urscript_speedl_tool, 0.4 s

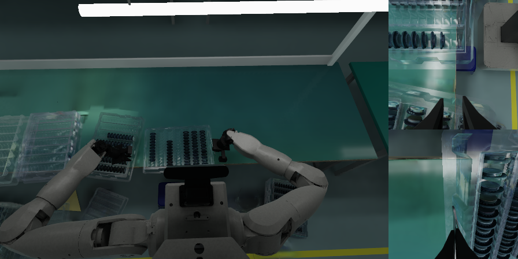R 150 1282 492, -27 96 0, -96 -27 -5, 2. L -349 1215 411, 53 85 2, 6 -1 -100, 20. Camera 1361, 1 90 44, 100 -2 0

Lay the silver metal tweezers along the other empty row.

speedl(in_tool([-0.009, 0.120, 0.023, 0.06, -0.01, 0.04]), a=5) # right
rq_move(255) # right
speedl(in_tool([0.000, 0.000, 0.000, 0.00, 0.00, 0.00]), a=5) # left
rq_move(194) # left
